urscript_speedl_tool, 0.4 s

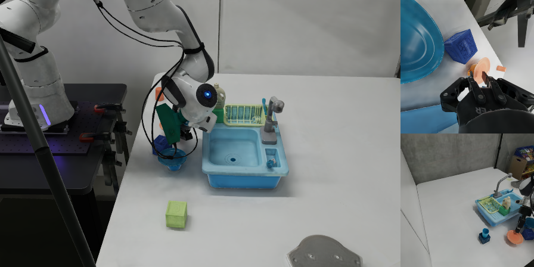R -88 786 1100, -32 75 58, -35 -66 66, 33. Camera 846, 0 59 81, 100 0 0

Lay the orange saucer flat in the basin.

speedl(in_tool([0.001, 0.000, 0.000, 0.00, 0.00, 0.00]), a=5)
rq_move(158)
